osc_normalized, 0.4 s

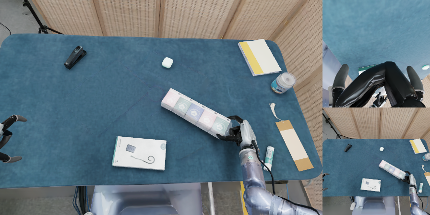R 390 -272 63, 47 76 -44, 85 -53 0, 66, tips -30 90 120, -42 147 132, -40 74 83, -54 73 72, -70 70 65. L 301 396 152, 21 -57 -79, 97 0 25, 101, tips 24 71 132, 33 163 131, 38 77 89, 45 79 65, 59 73 55. Camera 150 17 748, 42 -7 -91, 1 -100 8

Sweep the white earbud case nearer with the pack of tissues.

[0.344, -0.082, 0.018, -0.044, 0.031, -0.162, 0.59, 0.000, 0.000, 0.000, 0.000, 0.000, 0.000, 0.000, 0.000, 0.000, 0.000, 0.000, 0.000, 0.000, 0.000, 0.000, 0.000, 0.000, 0.000, 0.000, 0.000, 0.000, -1.00, 0.000, 0.000, 0.000, 0.000, 0.000, 0.000, 0.000, 0.000, 0.000, 0.000, 0.000, 0.000, 0.000, 0.000, 0.000]
